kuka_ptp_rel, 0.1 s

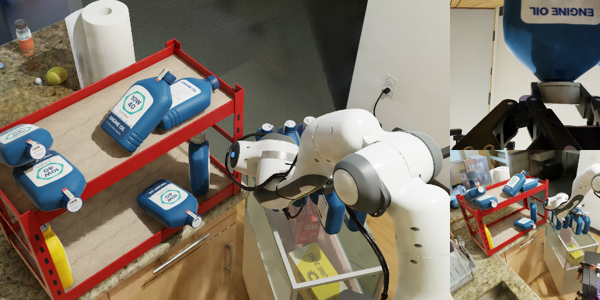R joints -50 30 11 -110 -62 98 141, 270 -501 89, -74 -47 -48, 54 -84 -1, 41. Camera 198 617 1315, 24 -65 -72, -94 -35 0

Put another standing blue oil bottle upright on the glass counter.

PTP_REL {A1 -0.15, A2 0.05, A3 -0.13, A4 -0.19, A5 -0.16, A6 0.48, A7 0.18}
GRIP(0.6)
